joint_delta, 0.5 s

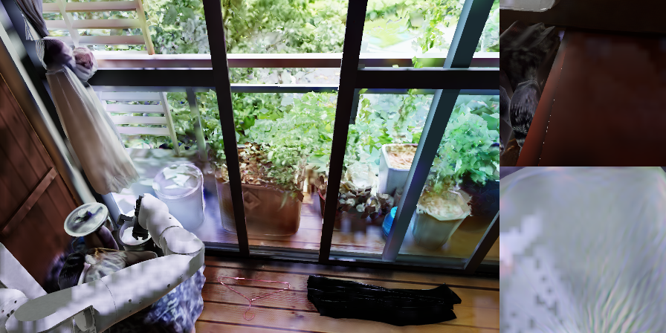R joints -61 -33 86 73 -12 -22 59, 625 -63 457, -4 36 -93, 99 15 1, 60. L joints 55 120 -40 -154 18 -46 81, 196 319 845, -2 1 -100, -5 100 1, 89. Camera -262 -742 1707, 73 13 -67, 12 -99 -7

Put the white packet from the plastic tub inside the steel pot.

R536524489453523532488490
